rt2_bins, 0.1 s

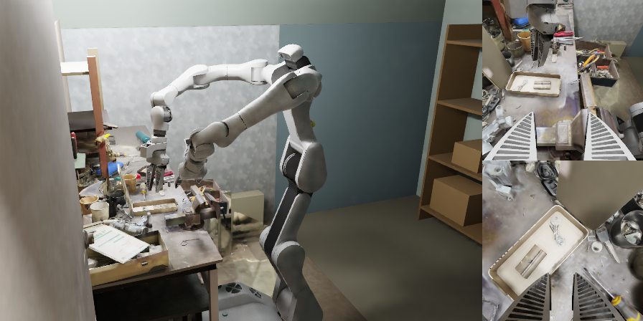R 471 -103 75, 19 15 -97, 63 -77 1, 33. L 380 163 193, 1 -70 -72, -100 -1 0, 75. Base. Camera 737 1709 863, -33 -88 -34, -94 35 0

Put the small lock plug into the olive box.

0 117 115 126 124 133 130 183 128 128 128 128 128 128 94 128 128 128
